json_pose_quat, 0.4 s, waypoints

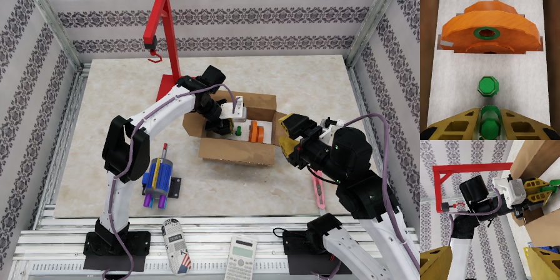R 210 -167 323, 75 59 -29, -24 -16 -96, 60. L 340 -49 129, -7 -57 -82, -99 12 0, 13. Camera -169 3 956, 49 2 -87, 0 -100 -2
{"right": {"position": [0.210, -0.167, 0.323], "rotation": [0.537, -0.718, 0.361, -0.255], "gripper": 0.060}, "left": {"position": [0.340, -0.049, 0.129], "rotation": [0.224, 0.632, -0.715, 0.198], "gripper": 0.013}}

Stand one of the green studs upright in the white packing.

{"right": {"position": [0.210, -0.167, 0.322], "rotation": [0.539, -0.718, 0.362, -0.251]}, "left": {"rotation": [0.227, 0.632, -0.714, 0.199], "gripper": 0.024}}
